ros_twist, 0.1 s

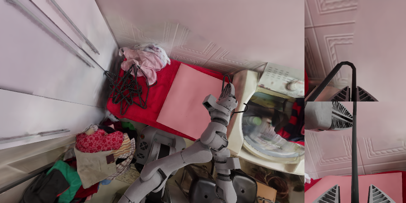R 590 -204 169, 96 26 -13, 23 -94 -24, 39. L 820 -160 266, 90 -25 -35, 32 -17 93, 7. Camera 532 185 876, 13 5 -99, 30 -95 -1

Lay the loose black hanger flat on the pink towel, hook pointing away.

right_twist: {linear: {x: 0.064, y: 0.012, z: 0.011}, angular: {x: 0.00, y: 0.00, z: 0.00}}
right_gripper: {position: 0.040}
left_twist: {linear: {x: 0.000, y: 0.000, z: 0.000}, angular: {x: 0.00, y: 0.00, z: 0.00}}
left_gripper: {position: 0.000}
